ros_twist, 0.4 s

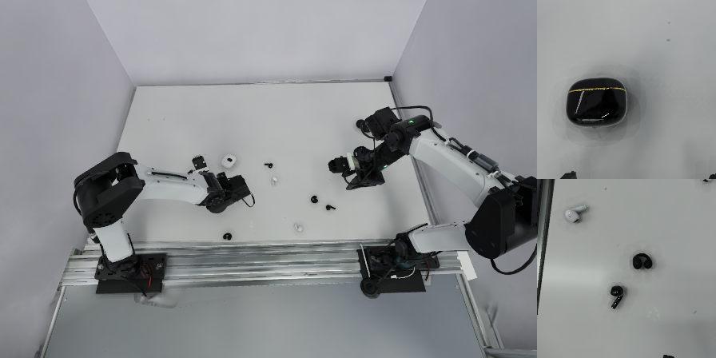R 192 -244 160, -4 47 -88, 100 8 0, 41. L 258 192 58, 70 33 -63, 41 -91 -3, 75. Camera -197 -12 876, 49 0 -87, -3 -100 -2

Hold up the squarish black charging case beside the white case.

right_twist: {linear: {x: 0.000, y: 0.000, z: 0.000}, angular: {x: 0.00, y: 0.00, z: 0.00}}
right_gripper: {position: 0.041}
left_twist: {linear: {x: -0.009, y: 0.018, z: -0.016}, angular: {x: -0.03, y: -0.13, z: 0.05}}
left_gripper: {position: 0.075}
